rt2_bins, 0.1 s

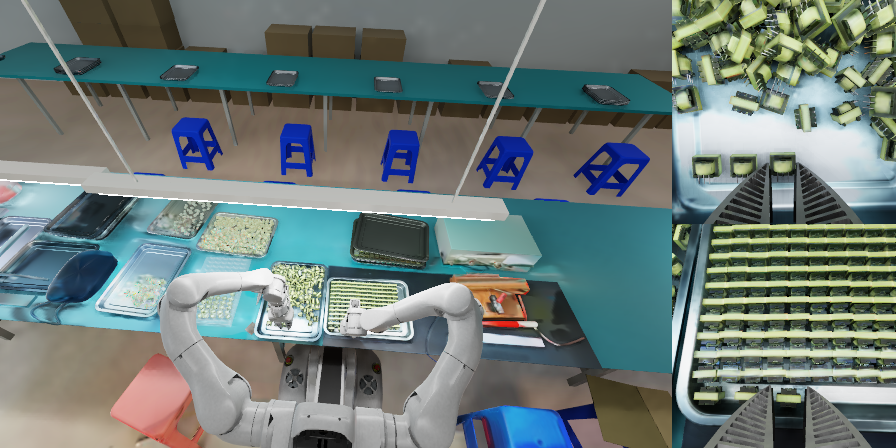R 417 -73 36, 31 1 -95, 1 -100 0, 31. L 413 219 15, 0 -1 -100, 0 -100 1, 23. Camera -93 -12 1260, 68 3 -74, 7 -100 3

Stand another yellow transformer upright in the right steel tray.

0 128 128 129 128 128 128 191 128 128 128 128 128 128 219
